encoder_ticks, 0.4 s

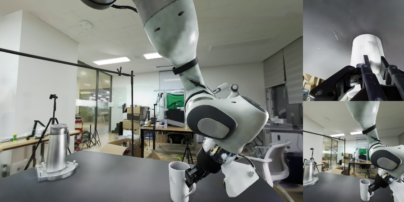R joints -39 40 7 -108 50 136 -130, 574 -240 91, 34 48 -81, -82 57 -1, 18. Camera 88 -305 353, 90 42 8, 42 -91 0
1600,2500,2132,817,2617,3600,569,18

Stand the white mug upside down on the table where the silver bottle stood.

1871,2385,1956,773,2297,3652,949,0
